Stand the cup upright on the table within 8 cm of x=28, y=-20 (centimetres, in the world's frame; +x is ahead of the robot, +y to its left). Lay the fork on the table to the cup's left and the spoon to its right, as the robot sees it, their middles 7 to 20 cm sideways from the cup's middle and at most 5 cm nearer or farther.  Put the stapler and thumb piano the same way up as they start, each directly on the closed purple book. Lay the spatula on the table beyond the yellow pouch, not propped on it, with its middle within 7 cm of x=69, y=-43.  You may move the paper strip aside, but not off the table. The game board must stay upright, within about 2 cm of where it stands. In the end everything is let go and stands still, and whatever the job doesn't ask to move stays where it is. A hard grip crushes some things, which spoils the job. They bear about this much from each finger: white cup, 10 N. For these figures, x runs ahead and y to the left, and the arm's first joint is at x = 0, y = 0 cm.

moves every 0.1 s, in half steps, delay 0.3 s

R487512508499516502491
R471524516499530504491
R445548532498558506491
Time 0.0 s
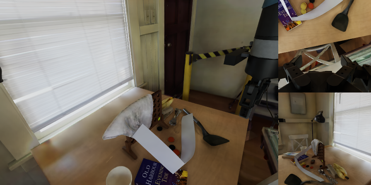C529 R576570332500600500578500563085

R423570546497582509490
R407588555494602511500
R397600562494614513500
R391606567492622512500
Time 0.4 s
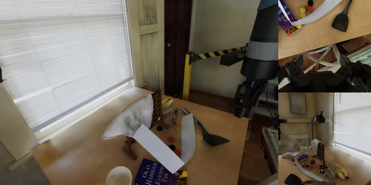C529 R573572333498600500584502554078

R388610568489626513500
R387610567487626513500
R387610567485628514500
R385610567485626514500
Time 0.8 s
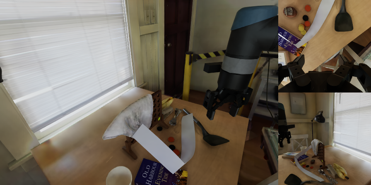C529 R561582341493600500599507511075

R385610567483626513500
R385610567480626514500
R385610567478626514500
R382608568478626516500
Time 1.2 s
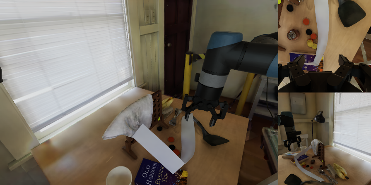C529 R546594349486599500590512459075

R382606568476626515500
R383604566476624515500
R385602565476622515500
R399590557477606513500
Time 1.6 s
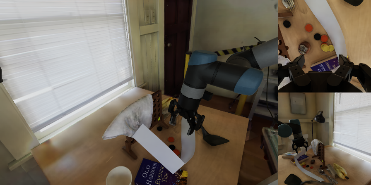C529 R532607357480598501557512419075

R410580548479592512500
R438556534485564508500
R459538520490542505500
R478522509495522503500
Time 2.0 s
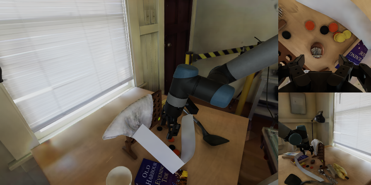C529 R519619365475597503510505401075

R491512503497512501500
R496508501
R498506499
R501504498
